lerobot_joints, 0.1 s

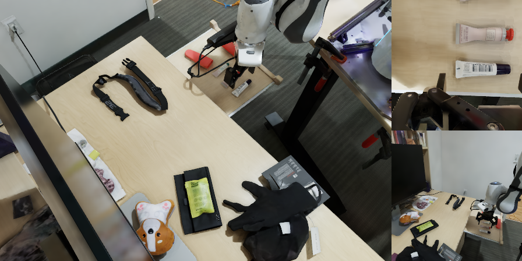R joints -54 38 16 -136 -48 170 -97, 393 -223 -12, 0 1 -100, -97 -25 0, 87. Camera 808 257 832, -20 -40 -89, -89 46 0
{"j1.pos": -53.8, "j2.pos": 37.9, "j3.pos": 15.7, "j4.pos": -135.8, "j5.pos": -47.9, "j6.pos": 169.5, "j7.pos": -97.3, "grip.pos": 100}

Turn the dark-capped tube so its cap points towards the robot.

{"j1.pos": -66.4, "j2.pos": 26.5, "j3.pos": 30.9, "j4.pos": -139.0, "j5.pos": -35.4, "j6.pos": 158.9, "j7.pos": -108.0, "grip.pos": 100}
